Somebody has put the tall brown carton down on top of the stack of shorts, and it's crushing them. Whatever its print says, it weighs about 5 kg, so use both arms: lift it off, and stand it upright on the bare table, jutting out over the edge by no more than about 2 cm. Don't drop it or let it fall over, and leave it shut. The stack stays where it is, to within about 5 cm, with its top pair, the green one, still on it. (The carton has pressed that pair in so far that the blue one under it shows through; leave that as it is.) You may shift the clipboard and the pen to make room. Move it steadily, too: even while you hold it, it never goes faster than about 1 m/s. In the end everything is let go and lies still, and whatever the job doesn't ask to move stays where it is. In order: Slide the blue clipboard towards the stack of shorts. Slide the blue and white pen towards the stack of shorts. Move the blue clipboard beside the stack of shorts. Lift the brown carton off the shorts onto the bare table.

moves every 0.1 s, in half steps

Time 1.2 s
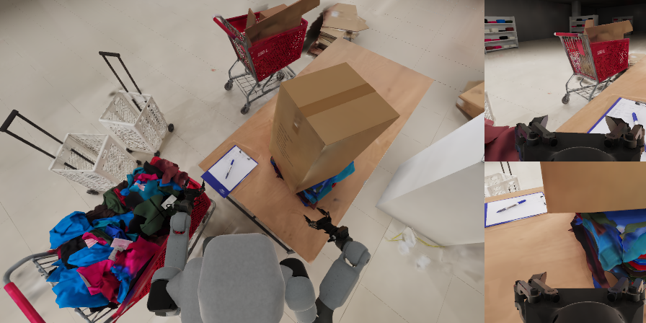C563 R593781317462559571589502545090e571760191 L430780366509527596599503490089e417775210

L506506521496504504460
L513510541493508508460
L521514560491512509460
L525524564489514511460e449498584
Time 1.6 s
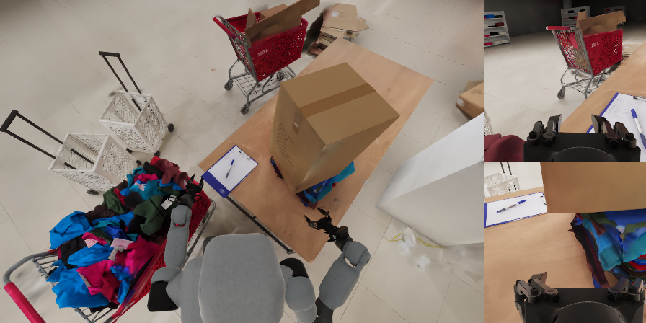C563 R593781317462559571589502545090e571760191 L433782375514533594598507483042e413775220

L520520552493510510460e453494567
L520524550491510509470
L528532554489512509486
L524526558491512511500
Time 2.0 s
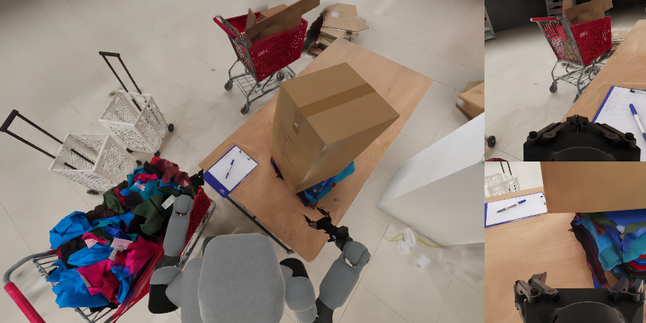C563 R593781317462559571589502545090e571760191 L437787386518539590596513475003e407774235

L526534556489512511500
L528536558489512511500
L526534554489512511500
L524538552489512511500e486476575
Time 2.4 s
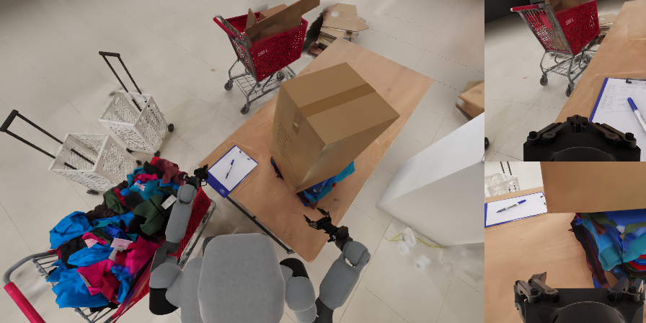C563 R593781317462559571589502545090e571760191 L443793397523547586592518466003e405771250

L526540554489512513500
L526540552489512511500
L526540552489512511500
L526544552489512511500
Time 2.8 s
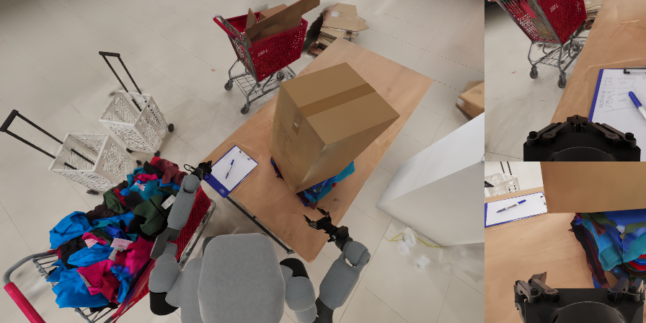C563 R593781317462559571589502545090e571760191 L448800407526555580587522457003e405766265

L526542550489512511500
L521542544489510509500
L517536537491508509500
L514534531493508508500
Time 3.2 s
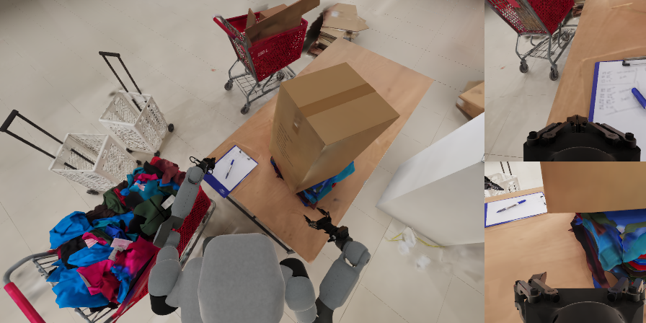C563 R593781317462559571589502545090e571760191 L452806415527561575583525450003e407761276

L514526525494506506500
L505520514496504504500
L507514511498504504500e498482522
L505516510496504504500e496482522
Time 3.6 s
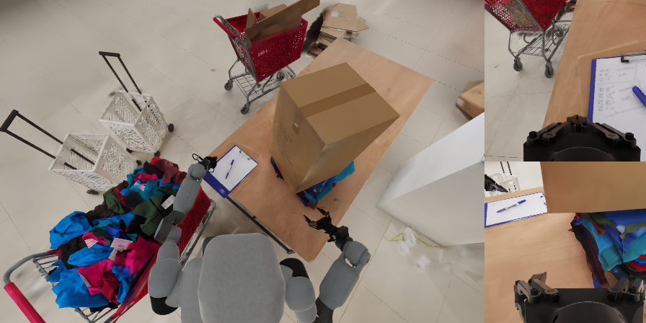C563 R593781317462559571589502545090e571760191 L454810419528564572580525446003e409757283

L503514512
L503512510498502502500
L508514507498504504500
L507512511
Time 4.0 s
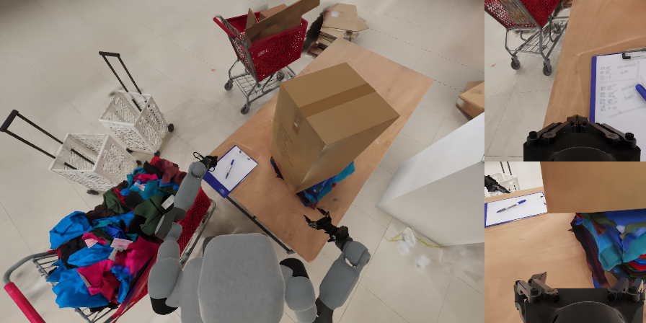C563 R593781317462559571589502545090e571760191 L454812421528565570579526445003e410755286

L505512510498502502500
L504510504
Le494492506
Le492494503
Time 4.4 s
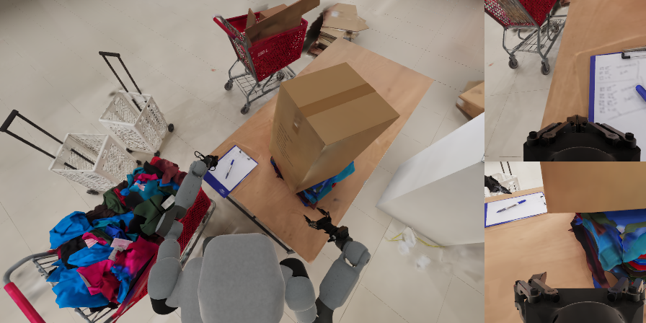C563 R593781317462559571589502545090e571760191 L455814422528566569579526444003e411754288

hold
hold
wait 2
L498506500
L498516500
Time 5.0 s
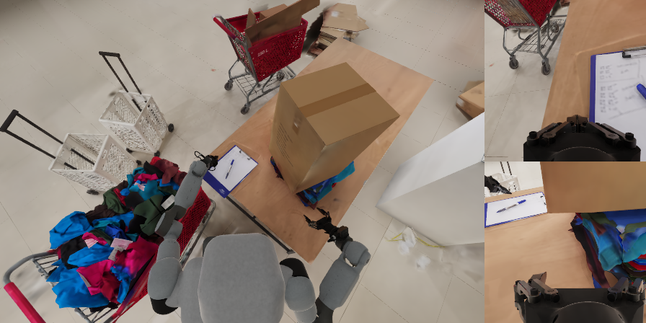C563 R593781317462559571589502545090e571760191 L455814422528566570578526444003e411753288

L500526498
L504530496
L507532489498502500500
L505534484496502502500
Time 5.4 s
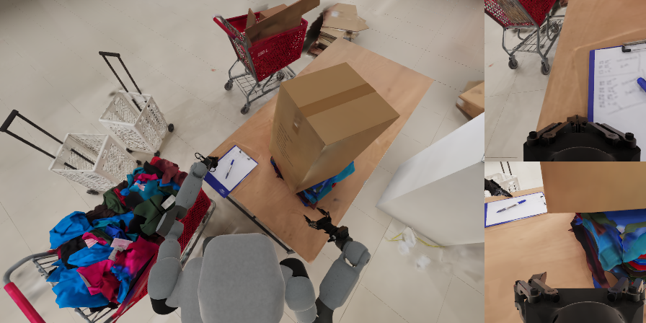C563 R593781317462559571589502545090e571760191 L455818422528565570578527443002e411754288

L512530479
L518530473494504500500
L523528466492506499505e487502493
L525526464492506499505e485502491
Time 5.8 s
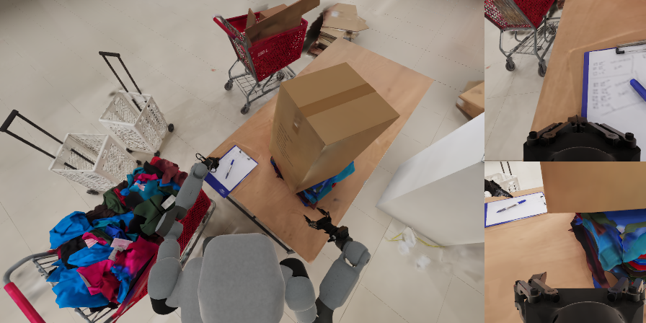C563 R593781317462559571589502545090e571760191 L458818421530565570577526442000e411754287

L527522460494506502506
L532518456494508502506
L538516451494510500506
L542514449496510500506
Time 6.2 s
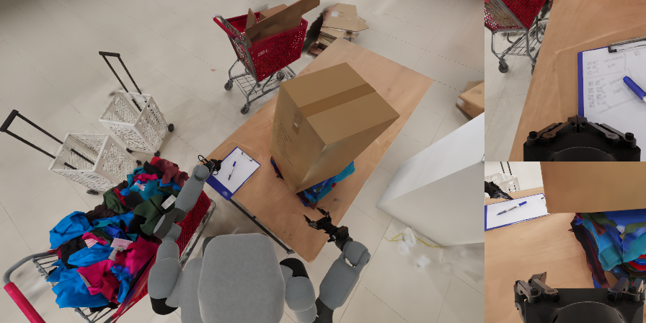C563 R593781317462559571589502545090e571760191 L462818415533566568574526438001e408755285

L546516445496510500505
L549516442496512500505
L551516440496512500505e481508480
L551512440496512500505e481506480
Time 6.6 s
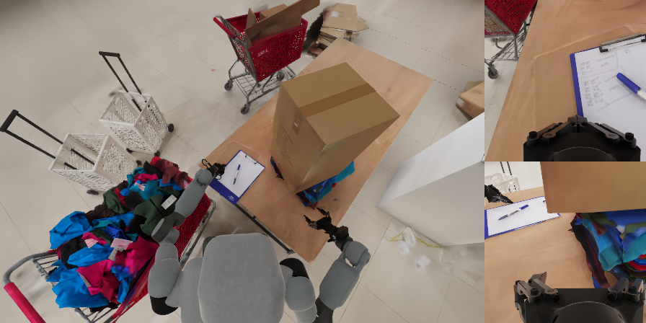C563 R593781317462559571589502545090e571760191 L470818406537566565570526434000e406757281

L536512455496510502506
L531512460496508500506
L529512460496508500506
L531512458496508500505
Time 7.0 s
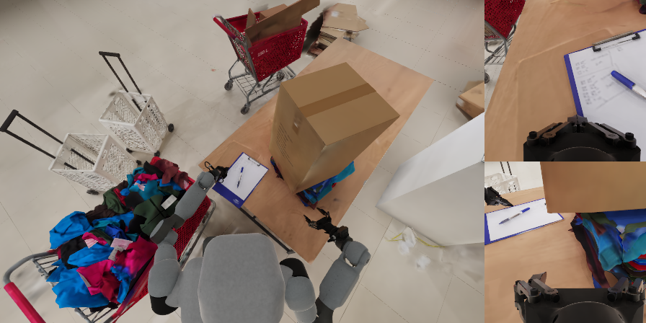C563 R593781317462559571589502545090e571760191 L475818401540566563567526431001e404758279

L522514470496506502505
L518518475498506502505
L518518475498504500505
L520516471496504500505
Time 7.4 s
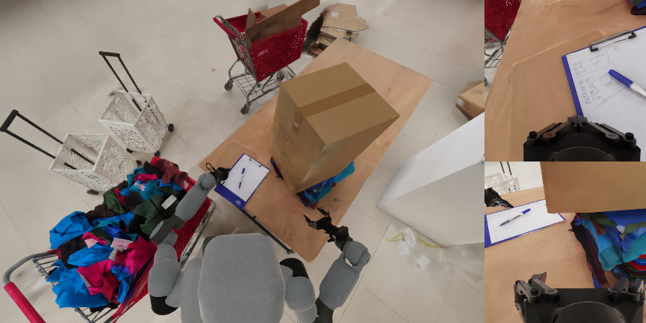C563 R593781317462559571589502545090e571760191 L477818399541566563565527429001e404758278

L523516468494506500505
L525514468494506500505
L529514468496506498505
L531512466496508498506e492498497
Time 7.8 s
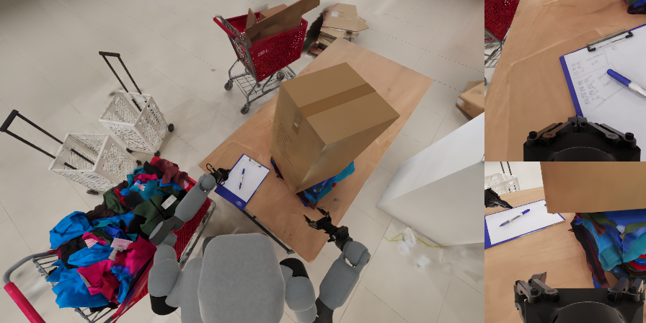C563 R593781317462559571589502545090e571760191 L478818397541566563565527429000e403759277

L533512468494508498506e492496501
L530512472494506498506
L530510474496506498506
L530510474496506498506
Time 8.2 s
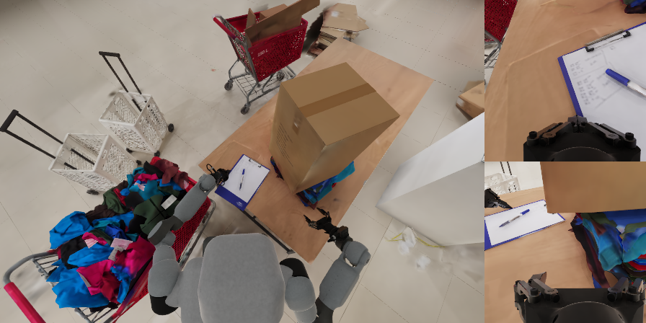C563 R593781317462559571589502545090e571760191 L478818396541567562564527428000e402758277

L530510476494506498506
L500500500500500500506
L500500500500500500506
L502502498500500500506
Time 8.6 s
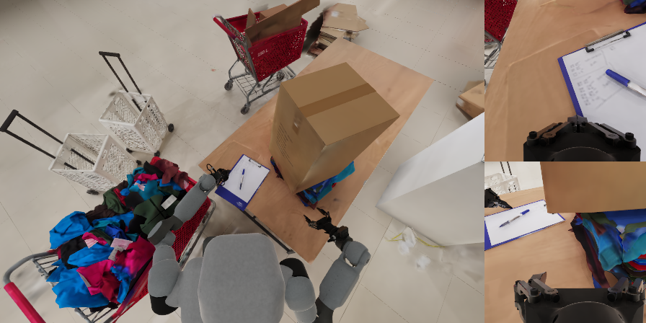C563 R593781317462559571589502545090e571760191 L478818396541567562564528428001e402758277

L504502496498500500505
L504502496498500500505
L504502496500500500505
L504502496500502500505
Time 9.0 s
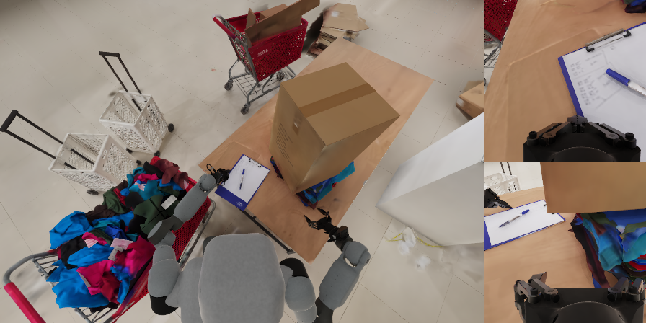C563 R593781317462559571589502545090e571760191 L478818396541567562564528428001e402758278

L504502496500502500505
L504502496500502500505
L504500496500500498505
L504500496498500498505
L502502496498500500505
L491500515500498500505
L481500533500496498505
L492502548500496500505
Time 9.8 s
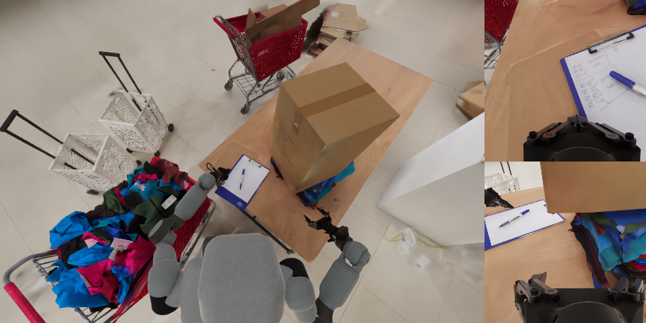C563 R593781317462559571589502545090e571760191 L478818399542566562565527428002e403757280

L506504557
L522506548
L523508540
L517514517
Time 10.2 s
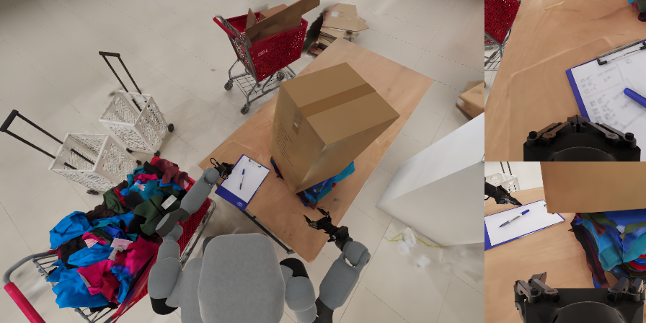C563 R593781317462559571589502545090e571760191 L483818407541566563565527429002e410755286

L510518499498500502500
L508518479e490498497
L511522463496504502500e483502491
L518520449496508502500
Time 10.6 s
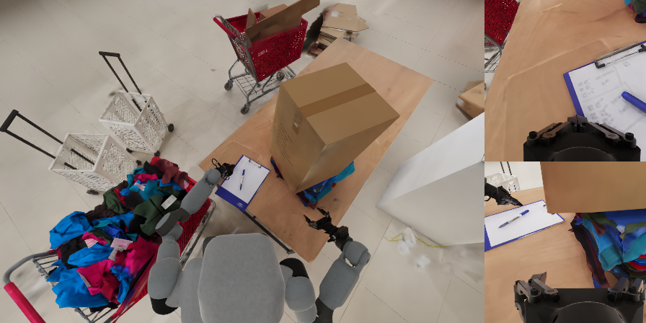C563 R593781317462559571589502545090e571760191 L485818406542566563564528429001e410754286

L525520442494508502505
L535518433494512500505
L546516423494514500506
L557516412494516498506
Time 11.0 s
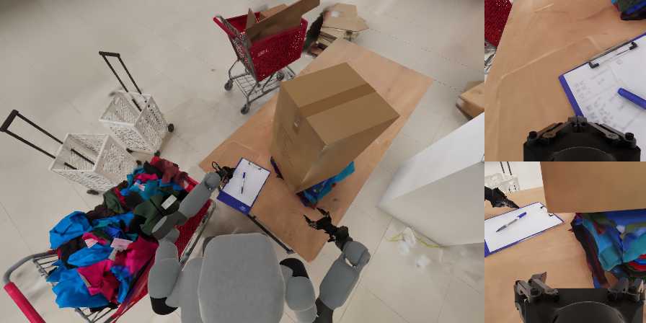C563 R593781317462559571589502545090e571760191 L486817398543566562561529426000e406756282

L568516403494518498506
L580516402492520497506e487508483
L594514401494522496506e495506488
L564520431496516500506
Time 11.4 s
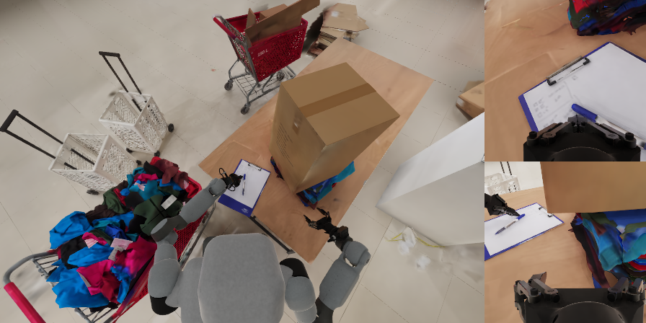C563 R593781317462559571589502545090e571760191 L501817384552566555552526419000e404757280

L538514447498512502506
L541512443498512504506
L543510443498510504506
L525514464496506502506
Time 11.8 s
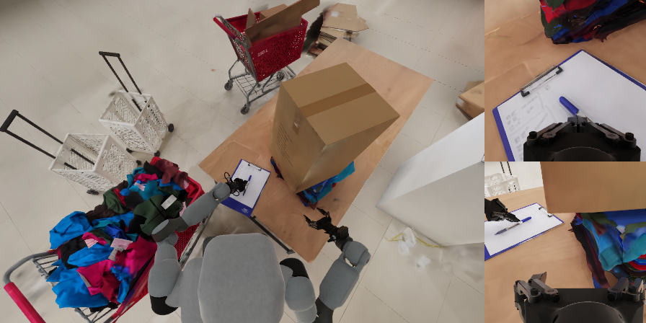C563 R593781317462559571589502545090e571760191 L509817375555566551546526415001e405758279

L520518470498506502505
L516514471498506502505
L521510468498506502505e496494506
L516508471498504502505e495492508
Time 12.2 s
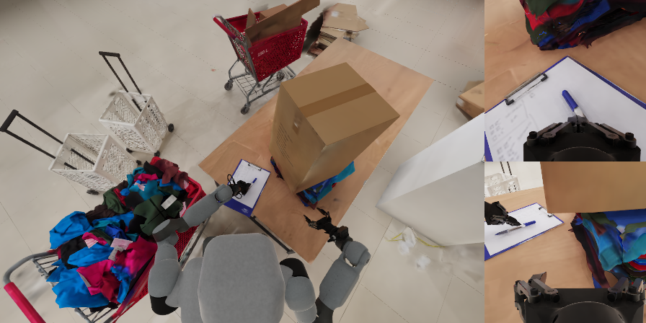C563 R593781317462559571589502545090e571760191 L515817370558566548543526413000e405758279

L510512479498504504506
L505512484498502504506
L505512486498502502506
L503508486498502502506
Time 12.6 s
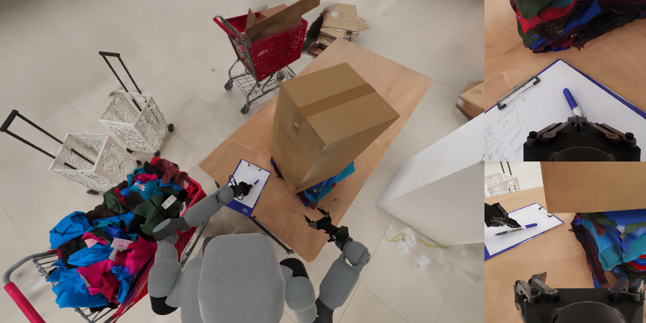C563 R593781317462559571589502545090e571760191 L517817368559566547541526412001e405757280

L503508486498502502505
L505506486500502502505
L505508488500502502505e495490510
L501508492500500502505e495490510
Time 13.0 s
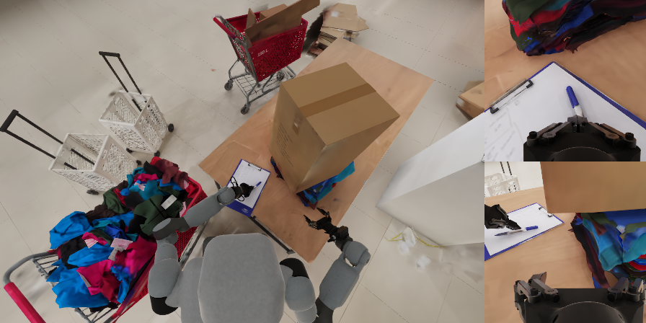C563 R593781317462559571589502545090e571760191 L519817365560566546539525412001e405757281

L494506500500500504505
L490508501500498502505
L490508501500498502505
L500500500500500500505
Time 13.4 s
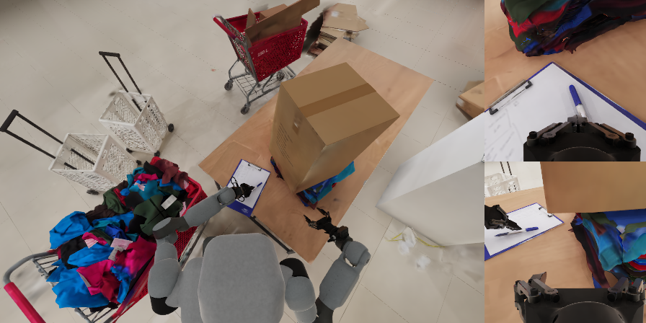C563 R593781317462559571589502545090e571760191 L519817365560566546539526412001e405756281

L500500500500500500505
L498502500500500500505
L498502502500500500505
L496502502500498500505
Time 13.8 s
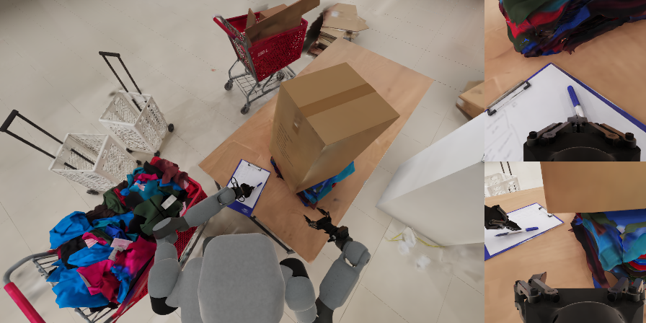C563 R593781317462559571589502545090e571760191 L520817364560566545538526411001e405756281

L496502504500498502505
L494502504500498502505
L494500504500500502505
L496500504500500500505
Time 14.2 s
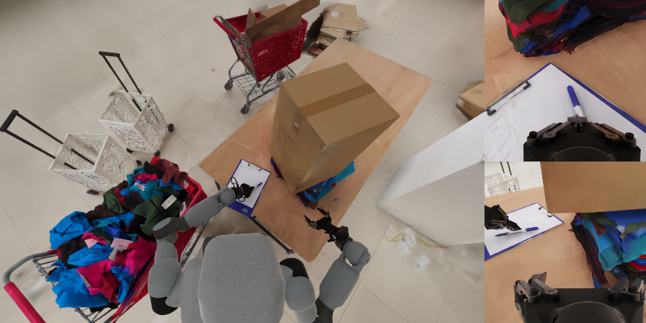C563 R593781317462559571589502545090e571760191 L520817364560566545538526411001e405756281

L496500504500498500505
L496500504502498500505
L498500504500500500505
L498500502500500500505
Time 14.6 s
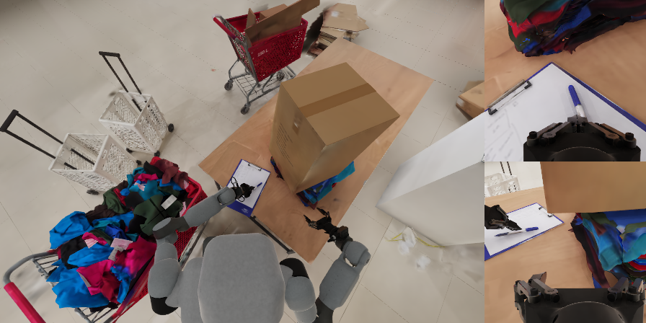C563 R593781317462559571589502545090e571760191 L519817365560566545539526411001e405756281

L498500502500500500505
L500500500500500500505
L500500500500500500505
L500500500500500500505
L496484500508500503505
L492466499518502505505
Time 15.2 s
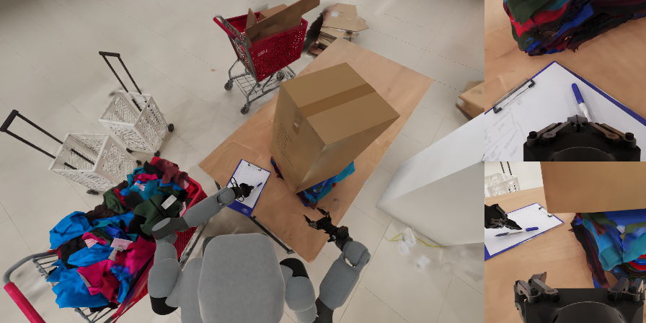C563 R593781317462559571589502545090e571760191 L517816365558566548539530413002e403756280

L489448485526506506500
L486440475529506508500
L473444460531506508500
L470446446533508509500
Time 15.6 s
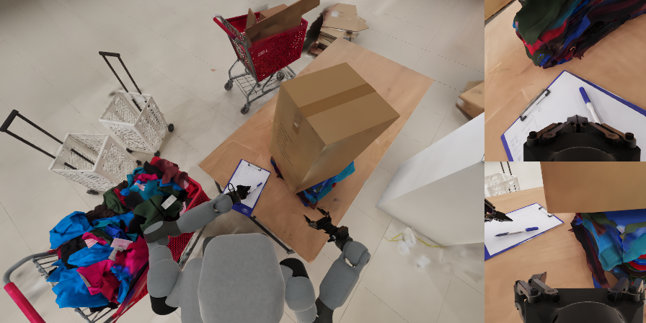C563 R593781317462559571589502545090e571760191 L511806362555558560534551421002e394754276

L465464439531508508500
L469470435530508506500
L476480448522506504500
L476486446520506504500
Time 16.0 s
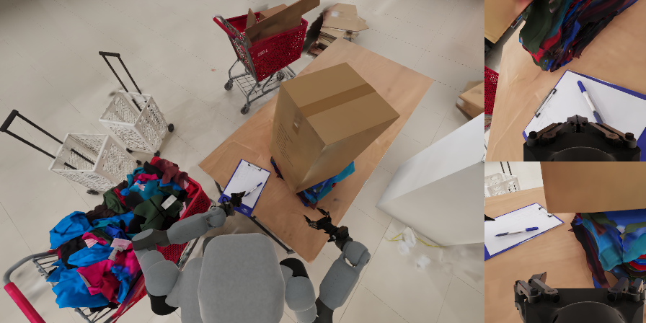C563 R593781317462559571589502545090e571760191 L503802353554550568528565430002e384752268

L468486443526506506500
L472494444520506506500
L474498444520506506500
L468496443528506506500
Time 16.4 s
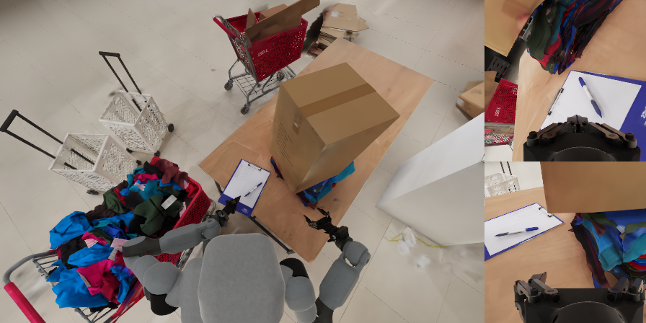C563 R593781317462559571589502545090e571760191 L494800343553538576522580444002e375749258

L472508444520506506500
L474512446520506506518
L468510447529504508518
L476518454517504507513e487500457
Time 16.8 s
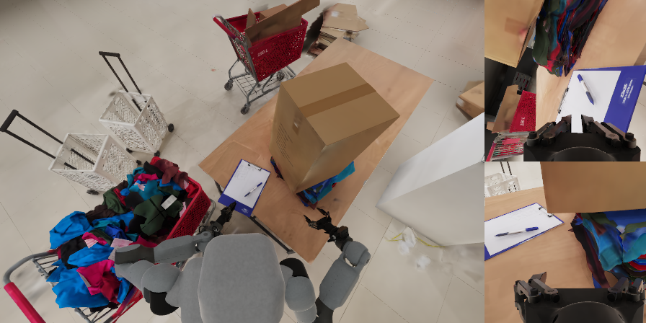C563 R593781317462559571589502545090e571760191 L488802333554527580516590459018e370746250

L477526458519504508519e493506457
L471522464532504506517
L473548458531506510512
L480550468529504512500
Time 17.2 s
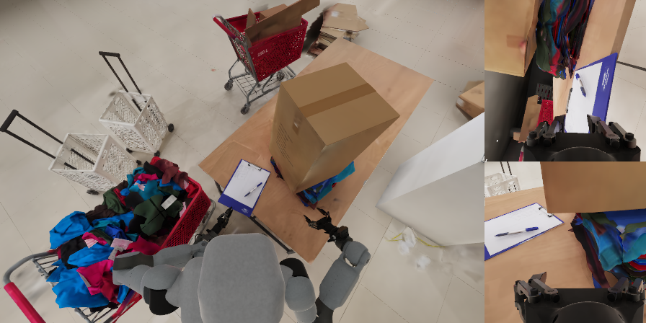C563 R593781317462559571589502545090e571760191 L482806327555514582510597476035e369747244

L491534483517502507500
L497532490514502505500e518524477
L502524498518504505500e522528478
L500530500516502505500
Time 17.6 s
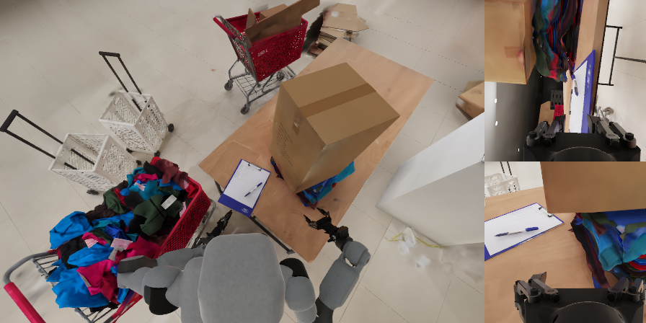C563 R593781317462559571589502545090e571760191 L481812324557506582505599490035e373752240

L498520504512502503500
L502516502508502503500
L506512504508500503500
L508512505508500501500e521520488
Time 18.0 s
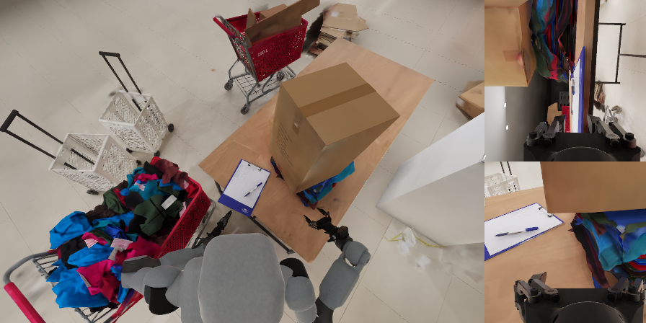C563 R593781317462559571589502545090e571760191 L481816324557501582502600498035e376755240

L506514504508502501500e519520483
L502514506508502503500
L504506506
L504500504
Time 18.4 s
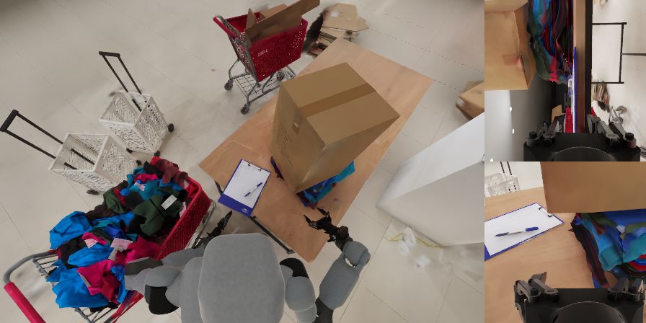C563 R593781317462559571589502545090e571760191 L481818325558499582500600502035e379757238

L506496502
L506496502
L506494502
L504494502
L502496502
L502496502
L502498502
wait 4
L511500513
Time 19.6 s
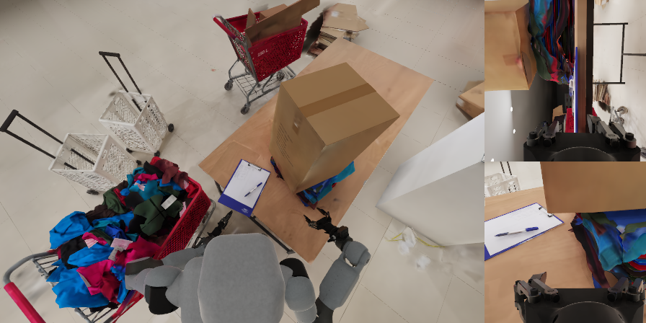C563 R593781317462559571589502545090e571760191 L482818326558498581501600502035e379758239

L520498528
L529500542
L530502549
L528502546e531522508
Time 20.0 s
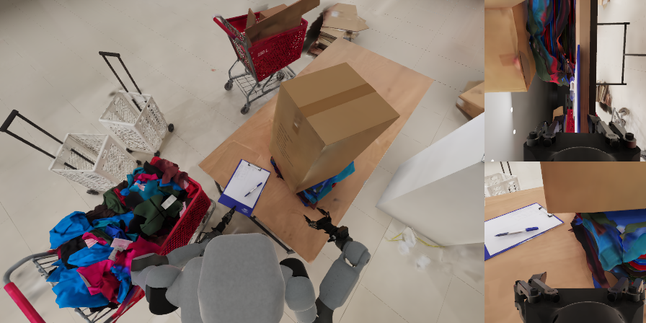C563 R593781317462559571589502545090e571760191 L488817334558497581501600502035e383761242

L523502540e528520502
L510506523498498500465
L502506506500498500465
L498504500500498500476
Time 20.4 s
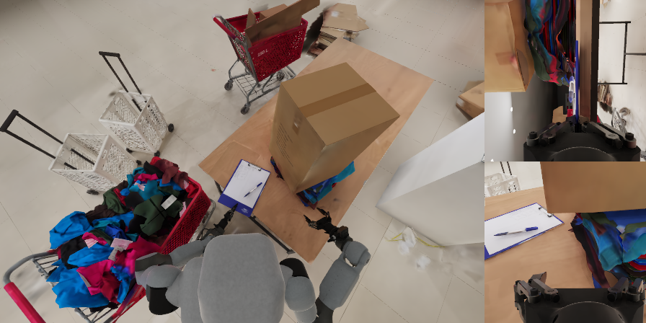C563 R593781317462559571589502545090e571760191 L490818338558498582501600502004e387763243

L498502500500500500495
hold
L500496502
hold
L500490500
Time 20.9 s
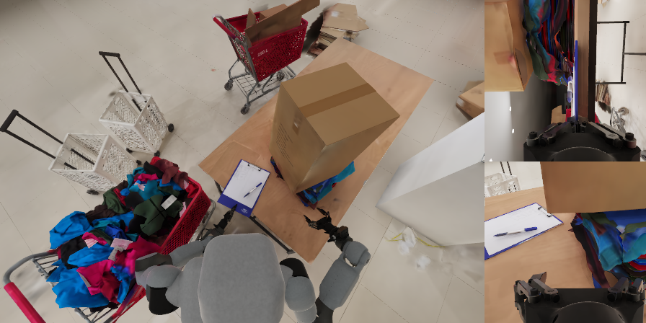C563 R593781317462559571589502545090e571760191 L490818337558498582501600502002e386763242

L502486502504500498499
L496486494
L489490485504502498499
L484494473502504498499
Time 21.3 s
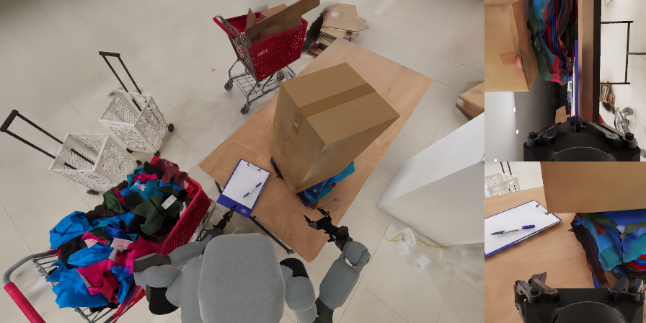C563 R593781317462559571589502545090e571760191 L488816336558496581502600504002e385762242

L487494465500508498499
L501496460500512498499
L511498461500516500499e487490485
L523498462500518500499e491494489
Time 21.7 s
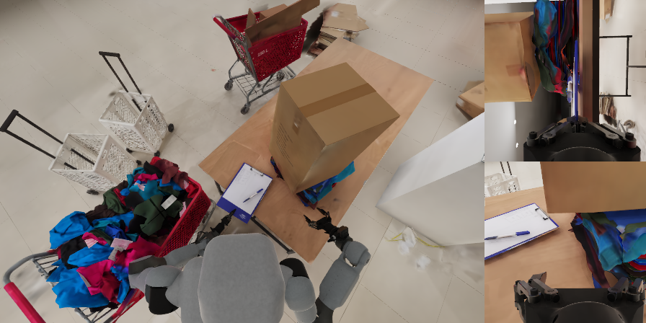C563 R593781317462559571589502545090e571760191 L489816328566495575502600504002e381760240

L525498468500516500499
L530498470500516500499
L535498469500516500499
L534498471500516500499
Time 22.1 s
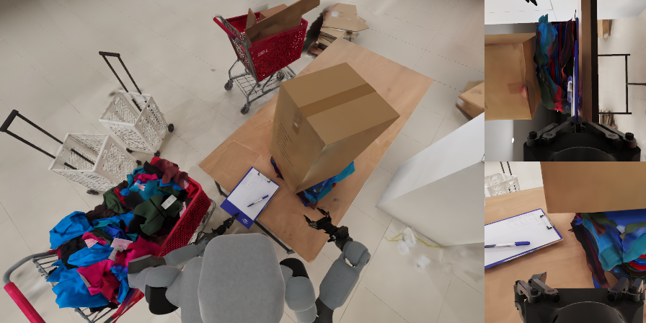C563 R593781317462559571589502545090e571760191 L495816322574495567502600504002e381759240

L534498471500516498499
L521498482500510498499
L521500486500508500499
L523500486500508500499
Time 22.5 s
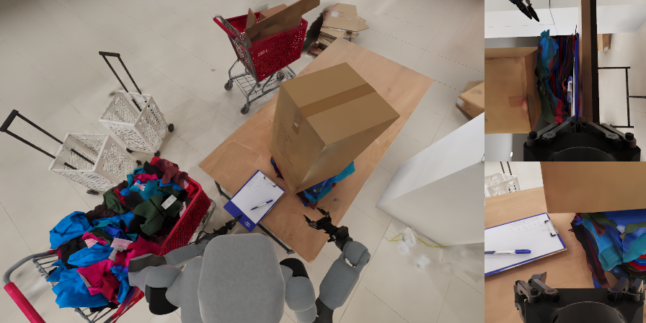C563 R593781317462559571589502545090e571760191 L499816319578495562503600504002e381759242

L523500486498508500499
L519502487498508500499
L517502489500508500499
L517502489500506500499
